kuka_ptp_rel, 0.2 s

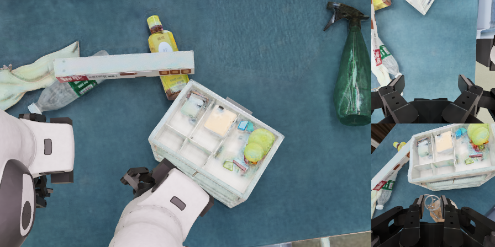R joints 3 -49 51 -152 18 131 37, 290 50 307, 44 -8 -89, -65 -71 -26, 26. L joints -1 -42 1 -153 0 114 45, 336 244 315, 3 -1 -100, -100 2 -4, 85. Camera 209 17 1110, 22 -2 -98, -8 -100 0

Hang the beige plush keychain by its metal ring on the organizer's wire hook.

R: PTP_REL {A1 1.40, A2 -2.59, A3 3.47, A4 -5.09, A5 0.72, A6 5.49, A7 2.55}
R: GRIP(0.0)
